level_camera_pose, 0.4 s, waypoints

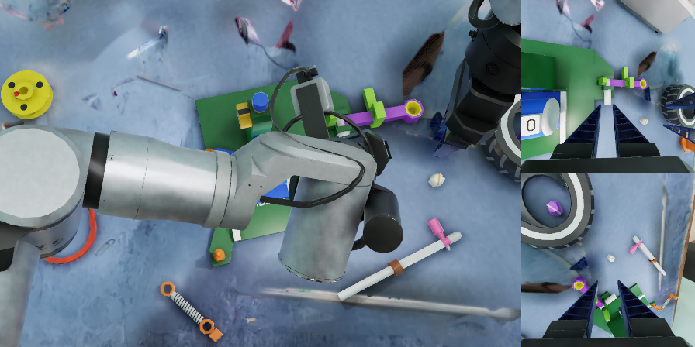R 263 774 262, -6 97 -25, -31 -25 -92, 39. L 134 797 257, 19 83 52, 92 -34 20, 24. Camera 858, 2 96 27, 100 -3 0
R566693315494597475469475408039 L533699314519583552592466520024

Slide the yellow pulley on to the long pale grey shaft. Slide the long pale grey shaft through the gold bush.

R568691302485589458430460441038 L533699314519583552592466520023
